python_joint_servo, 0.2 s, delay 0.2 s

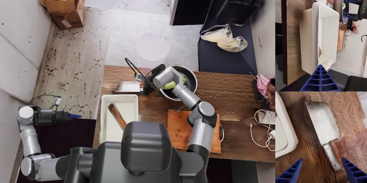R joints -70 -34 54 -70 -77 67 -119, 485 -25 130, 14 43 -89, 95 -30 1, 79. L joints 3 54 22 -75 113 99 101, 260 346 185, 22 -84 -50, 9 -50 86, 0. Camera 24 0 1335, 33 1 -94, 5 -100 0
right.servo_j([-1.224, -0.600, 0.947, -1.218, -1.342, 1.170, -2.070])
right.gripper.move(0.079)
left.servo_j([0.054, 0.947, 0.381, -1.315, 1.978, 1.736, 1.757])
left.gripper.move(0.000)

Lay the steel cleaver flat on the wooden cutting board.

right.servo_j([-1.125, -0.494, 0.945, -1.030, -1.351, 0.999, -2.243])
right.gripper.move(0.081)
